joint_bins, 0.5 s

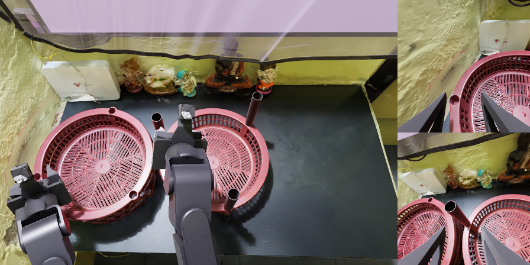R joints -17 -4 13 -98 -13 -12 58, 524 -79 267, 80 26 -54, 12 -95 -28, 46. L joints 3 -1 -19 96 -23 43 -46, 446 226 212, 79 50 -36, 47 -86 -19, 45. Camera 266 -146 793, 44 2 -90, 1 -100 -1

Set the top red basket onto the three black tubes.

128 117 148 158 130 95 93 117 124 128 140 136 180 147 157 117
